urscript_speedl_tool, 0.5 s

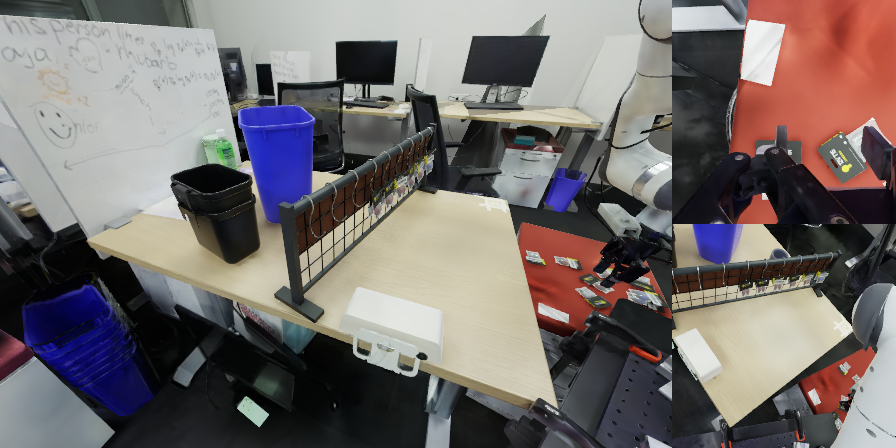R 711 519 530, -20 98 6, 42 3 91, 58. Camera 460, -1 54 84, 100 1 0

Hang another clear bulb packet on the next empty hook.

speedl(in_tool([-0.162, -0.078, 0.056, 0.25, -0.14, 0.07]), a=5)
rq_move(88)
